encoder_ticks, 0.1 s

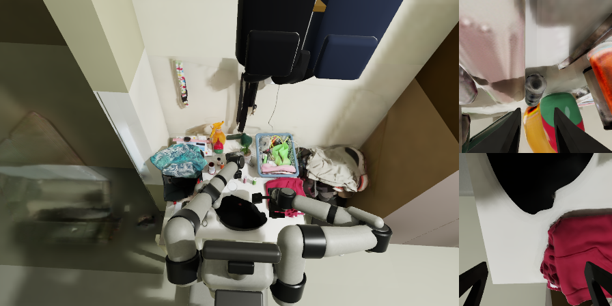R joints -55 72 -75 -142 -6 58 -58, 301 -181 148, -1 0 -100, 100 -2 -1, 89. L joints -41 -16 -30 -33 -125 -21 -55, 637 25 40, 55 36 -75, -34 92 19, 30. Camera -140 40 1215, 57 -1 -82, 2 -100 3
1425,2871,1199,438,1980,2713,1390,89,1585,1867,1703,1674,625,1806,1418,30

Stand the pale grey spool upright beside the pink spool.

1425,2871,1199,438,1980,2713,1390,89,1586,1866,1710,1674,622,1786,1417,31
